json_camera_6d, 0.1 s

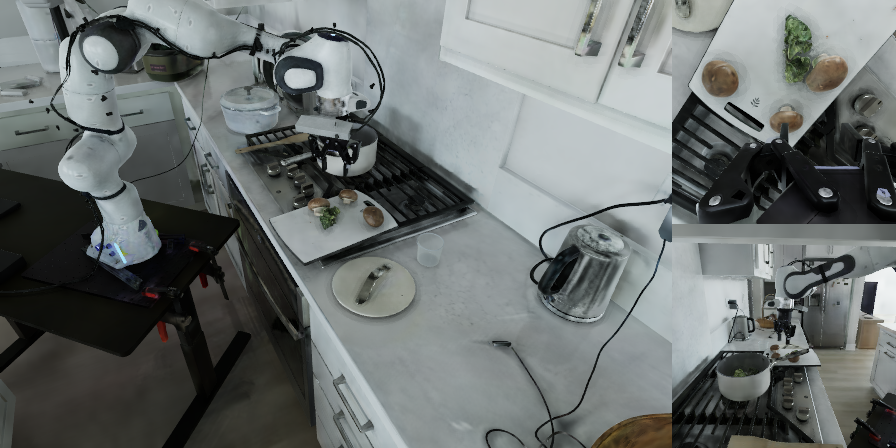R -3 -147 1147, 2 80 61, -93 -22 31, 56. Camera 744, 0 -80 -61
{"arm": {"position": [-0.003, -0.147, 1.147], "rotation": [-0.377, 0.566, -0.733, -0.926, -0.216, 0.310], "gripper": 0.056}}

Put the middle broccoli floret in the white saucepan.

{"arm": {"position": [-0.009, -0.123, 1.128], "rotation": [-0.265, 0.605, -0.751, -0.964, -0.154, 0.216], "gripper": 0.056}}
